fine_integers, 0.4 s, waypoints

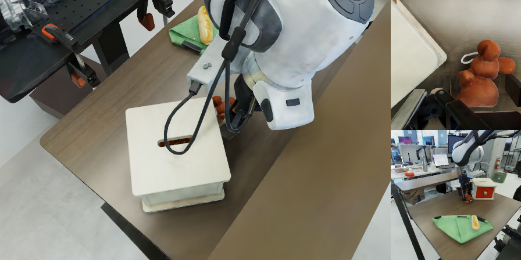R 671 3 15, -26 -6 -96, -22 97 0, 70. Camera 816 -264 542, -30 33 -89, 74 67 0
67057,329,1494,3235,-28578,478,6978

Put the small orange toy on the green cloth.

67055,329,1492,3235,-28578,478,2541
